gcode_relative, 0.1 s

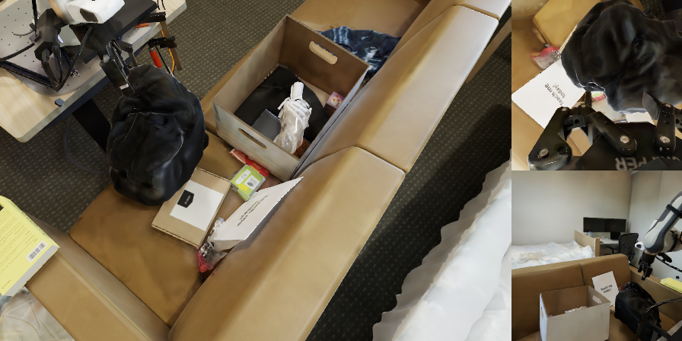R 380 -116 448, 24 -2 -97, -81 55 -21, 74. Camera 920 -367 1029, -26 37 -89, 81 58 0

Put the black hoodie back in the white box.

G91 G1 X0.7 Y-5.3 Z-11.8 A0.3 B-0.2 C4.5 S79.8
